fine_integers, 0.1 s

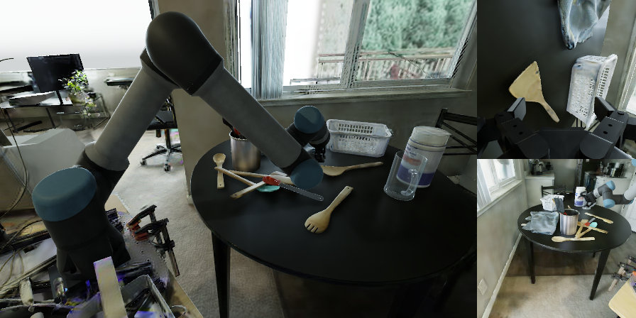R 786 -182 148, 78 19 -59, 51 36 78, 85. Camera 10 -574 518, 58 67 -46, 75 -67 -3
78581,-18223,14775,12320,20036,8479,8489

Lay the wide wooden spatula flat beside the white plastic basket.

78572,-18218,14766,12338,20048,8482,8494
